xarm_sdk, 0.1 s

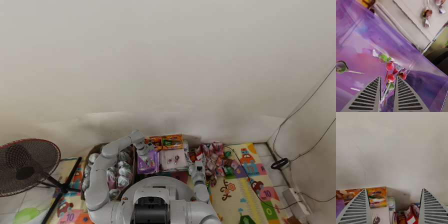R 409 -247 551, 93 -1 -36, -1 -100 1, 119. L 466 108 244, -17 -15 -97, -69 -69 23, 33. Camera -125 -64 1653, 64 0 -77, 0 -100 0
right.set_servo_cartesian([408.7, -247.3, 551.1, 179.1, -69.0, 0.3])
right.set_gripper_position(841)
left.set_servo_cartesian([465.9, 108.4, 243.8, 166.9, 0.9, -45.2])
left.set_gripper_position(232)

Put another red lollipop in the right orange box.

left.set_servo_cartesian([458.4, 106.6, 225.1, 167.3, 0.0, -45.2])
left.set_gripper_position(246)
